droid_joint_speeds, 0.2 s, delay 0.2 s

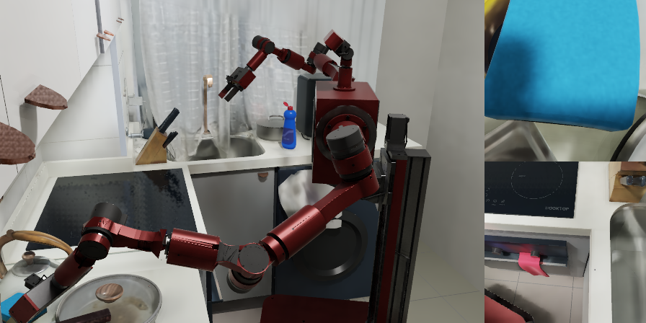R joints 21 17 9 -112 97 70 19, 473 -436 312, 62 35 -70, 44 -90 -6, 92. L joints 23 46 -53 -46 -71 62 26, 698 734 71, 68 -17 -71, -24 -97 0, 92. Camera 117 1487 723, 14 -93 -34, -99 -14 0

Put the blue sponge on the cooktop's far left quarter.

[0.00, 0.00, 0.00, 0.00, 0.00, 0.00, 0.00, 0.00, 0.00, 0.01, 0.00, 0.01, 0.00, 0.00, 0.00, 0.01]
